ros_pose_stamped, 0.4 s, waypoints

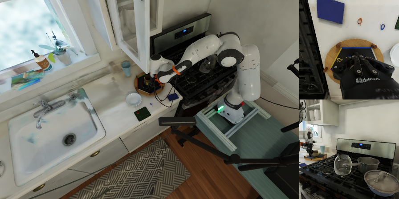R 423 -477 52, -1 1 -100, 100 0 -1, 1. Camera 867 132 1056, -28 -44 -85, -84 54 0
pose: {position: {x: 0.4231, y: -0.4769, z: 0.0521}, orientation: {x: -0.705, y: -0.709, z: 0.000, w: 0.005}}
gripper: {position: 0.0011}

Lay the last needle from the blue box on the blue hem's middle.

pose: {position: {x: 0.4245, y: -0.4770, z: 0.0413}, orientation: {x: -0.705, y: -0.709, z: 0.000, w: 0.003}}
gripper: {position: 0.0161}
